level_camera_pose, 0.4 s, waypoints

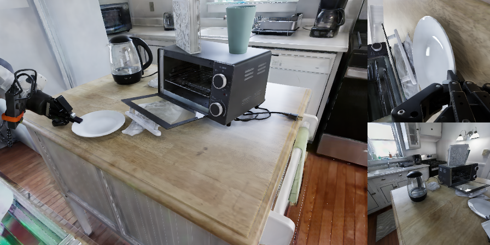R -387 356 616, 87 47 -16, -46 88 9, 4. Camera 378, -3 53 85, 100 5 0
R403589404587547484454588509004

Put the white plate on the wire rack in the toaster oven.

R404568403589543484458590508000
